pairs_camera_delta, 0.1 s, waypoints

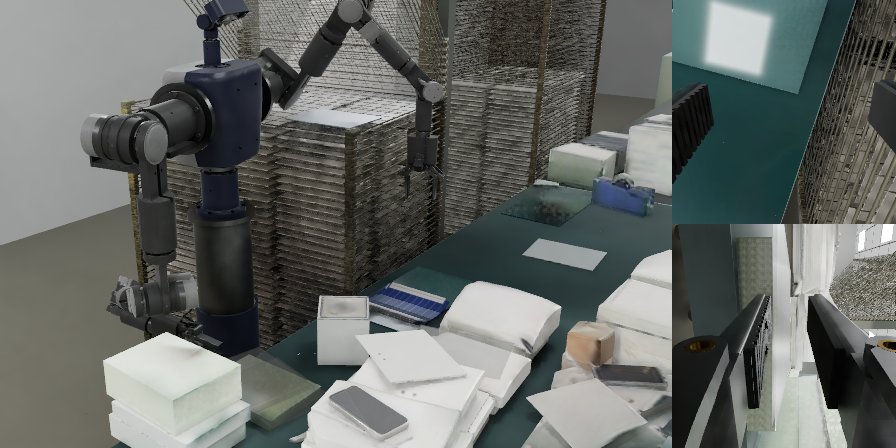R -298 309 1812, 87 23 -44, 5 -92 -38, 20. L 258 -80 2233, 0 95 32, -93 -12 34, 75. Camera 951, 0 -94 -34

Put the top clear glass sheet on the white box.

R: position x=-15 y=+11 z=-12 rotation rx=-0.6 ry=+0.2 rz=-0.5 grip=+2 | L: rotation rx=-0.1 ry=+0.0 rz=+0.0
